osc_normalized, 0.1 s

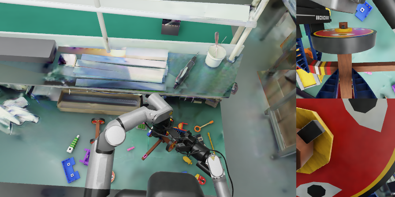R 438 -85 202, 61 76 -21, 59 -27 76, 20. L 388 -28 246, -22 -12 -97, -77 63 10, 22. Camera 57 56 1356, 45 1 -89, 6 -100 2

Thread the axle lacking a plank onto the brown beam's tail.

[-0.005, 0.009, 0.003, 0.002, -0.001, 0.007, 0.87, 0.002, -0.004, 0.003, -0.005, -0.003, 0.001, 0.32]
